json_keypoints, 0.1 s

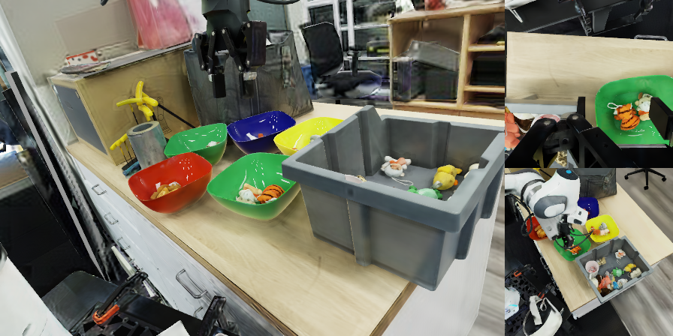R 384 -117 302, -23 4 -97, 31 95 -3, 64. Camera -26 -396 425, 73 50 -46, 45 -87 -21
{"arm": {"points": [411.4, -121.6, 418.8, 371.0, -156.6, 303.5, 396.7, -76.8, 300.7]}}

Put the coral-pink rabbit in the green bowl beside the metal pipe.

{"arm": {"points": [444.7, -202.7, 401.2, 405.1, -240.2, 286.3, 431.0, -160.5, 282.0]}}
